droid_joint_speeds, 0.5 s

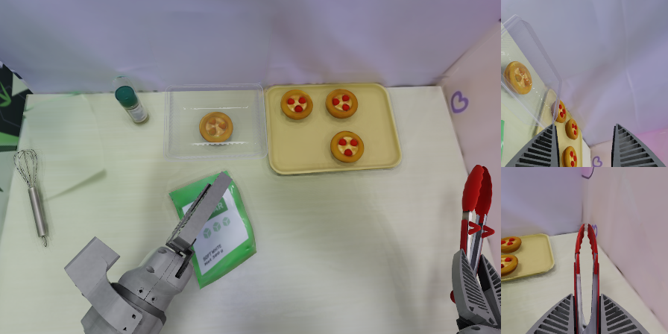R joints -138 0 7 -165 15 -34 -19, 339 -341 117, 84 -27 -47, -31 -95 0, 26. L joints 103 3 -14 -137 -92 45 15, 473 80 166, 82 -55 -18, -2 -34 94, 63. Camera 361 58 625, 30 -7 -95, -6 -100 6

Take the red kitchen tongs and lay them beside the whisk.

[0.00, 0.00, 0.00, 0.00, 0.00, 0.00, 0.00, 1.00, -0.01, -0.02, 0.11, 0.11, -0.50, -0.10, -0.01, 0.47]
